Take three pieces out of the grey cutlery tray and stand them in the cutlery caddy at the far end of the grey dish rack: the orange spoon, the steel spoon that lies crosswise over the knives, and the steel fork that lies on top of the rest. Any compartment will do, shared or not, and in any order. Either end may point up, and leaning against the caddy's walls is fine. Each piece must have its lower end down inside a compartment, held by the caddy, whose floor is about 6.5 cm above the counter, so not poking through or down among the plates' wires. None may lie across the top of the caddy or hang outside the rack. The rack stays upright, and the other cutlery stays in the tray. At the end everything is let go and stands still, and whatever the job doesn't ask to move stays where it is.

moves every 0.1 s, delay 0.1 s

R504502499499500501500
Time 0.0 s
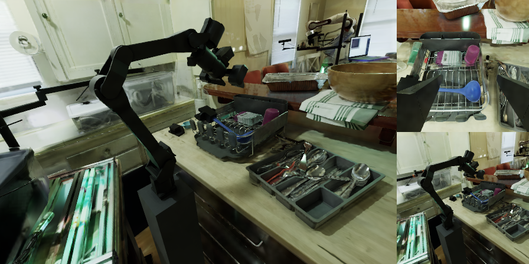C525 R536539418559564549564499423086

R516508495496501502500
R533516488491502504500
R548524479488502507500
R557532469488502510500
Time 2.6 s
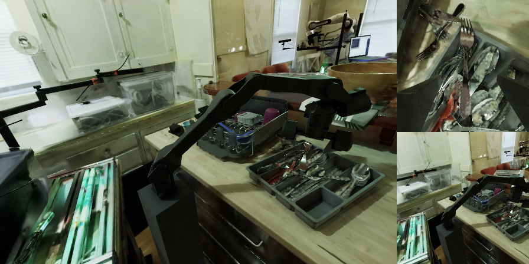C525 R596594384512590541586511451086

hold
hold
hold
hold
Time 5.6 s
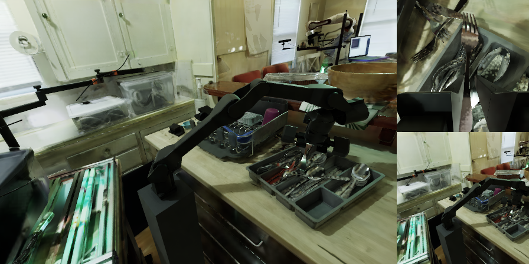C525 R596600387510590542586513451017

R501503502
R500504502
R500504502
R500505502
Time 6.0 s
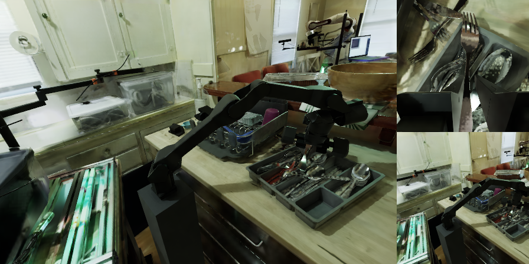C525 R597601388510590542586513451017

R500505502
R500505502500500501500
R500505502
R500505502
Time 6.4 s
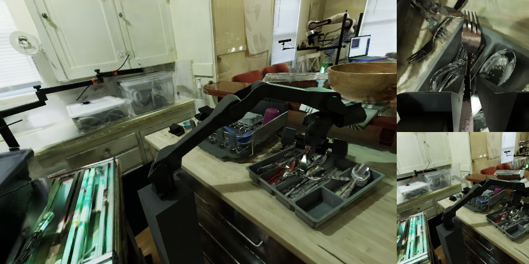C525 R597602388510590542586514451017

R500504501
R500503501
hold
hold
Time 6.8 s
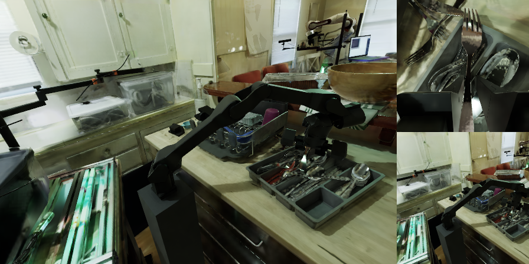C525 R597603389510590542586514451017

hold
R500500500500500501495
R500500500500500501495
R500500501500500500494
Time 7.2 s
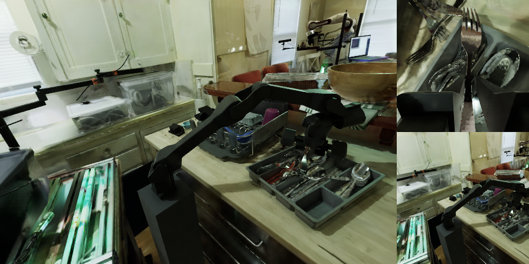C525 R596603389508590542586515451010

R501500499500500499495
R500500499500500500495
R500500500500500500495
R500501500500500500495
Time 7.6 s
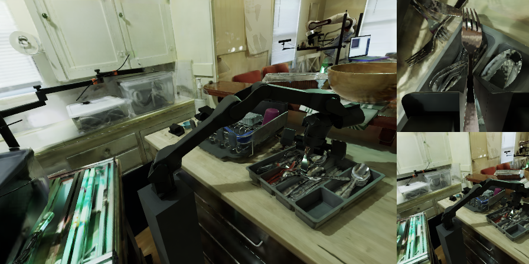C525 R596603389509590543586515451009

R500500500500500500495
R500500500500500500506
R501494500
R501488500500500498500
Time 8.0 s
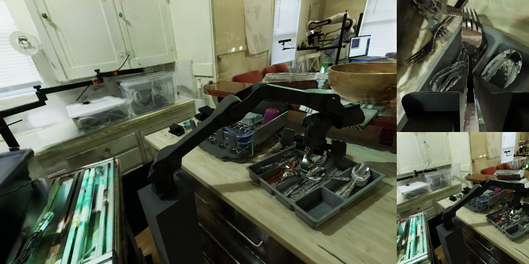C525 R596603389508590543586515451009

R501484500500500497500
R500484499501500497500
R500483500
R500485500501500498500
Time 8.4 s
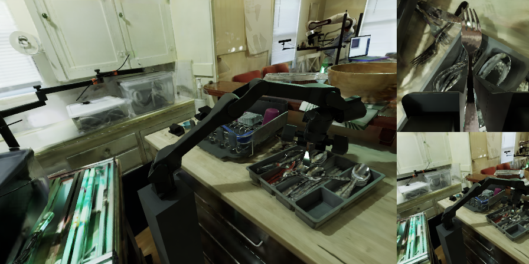C525 R597597389512590543586512451009

R500490501
R500497501
hold
hold
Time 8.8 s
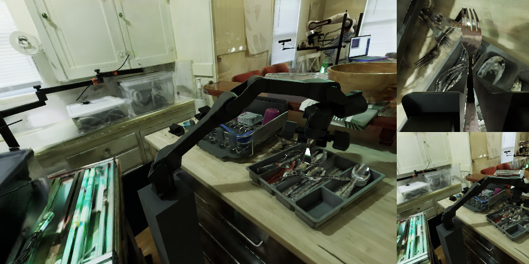C525 R597595389513589543586511451009

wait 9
R499497502500500499500
R500488506499501496500
R499476512498503493500
R497465517498505490500
R493455521499506488500
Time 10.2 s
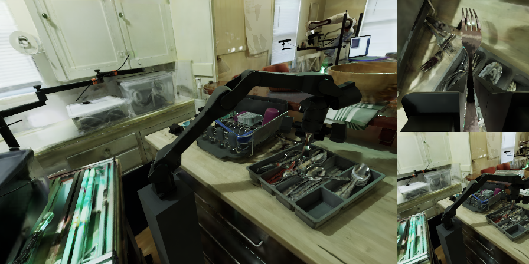C525 R596586393522589541585503448009

R489449523500507485500
R483445524502508484500
R478443524504509483500
R474444522506509483500
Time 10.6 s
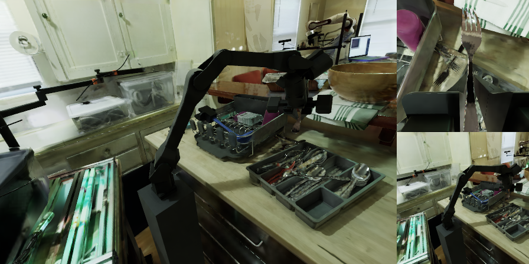C525 R590564402545581539578486439009

R471447519508509483500
R469453515509508484500
R470459511509507486500
R473468508509505489500
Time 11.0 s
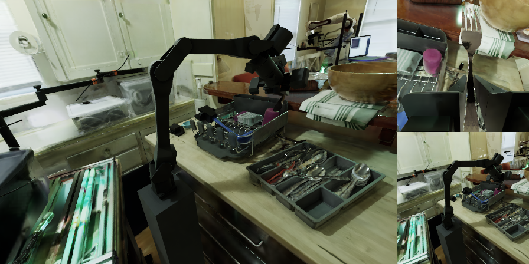C525 R578545409566563541567477429009

R480477505508504492500
R487487503505503495500
R495495500
hold
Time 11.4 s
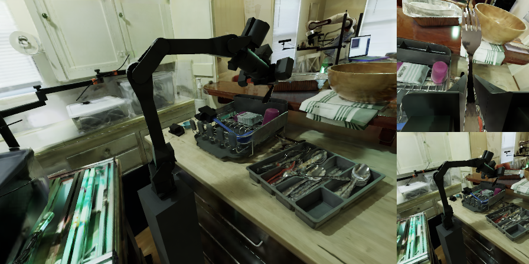C525 R572539410572555542562477425009

hold
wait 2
R504499505
R512496519503499498500
R521494538507499495500
